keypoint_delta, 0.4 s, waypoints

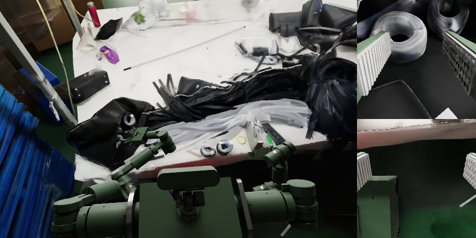R 430 1139 475, -4 96 29, 100 2 5, 85. L -351 1192 631, -76 59 28, 34 0 94, 53. Camera 1277, -1 84 54, 100 1 0

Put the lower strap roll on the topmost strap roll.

L490504503495498486504498513
